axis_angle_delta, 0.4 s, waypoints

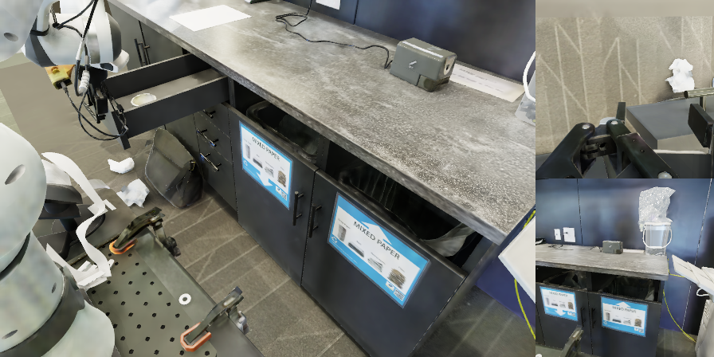R 285 626 -23, -12 28 -95, 12 96 26, 62. Camera 86 -315 480, 49 55 -68, 74 -67 0

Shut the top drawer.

position: 0.5 0.5 -3.6; rotation: -0.15 -0.69 0.71 2.2
